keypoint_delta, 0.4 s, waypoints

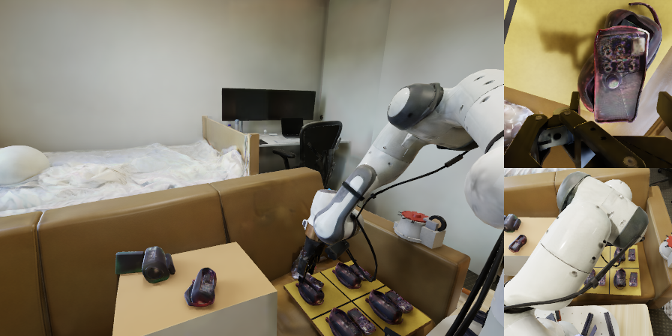R 203 647 770, -19 98 -6, -62 -17 -77, 73. Camera 776, 0 28 96, 100 0 0

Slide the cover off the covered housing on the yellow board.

R500500500464490455537509546
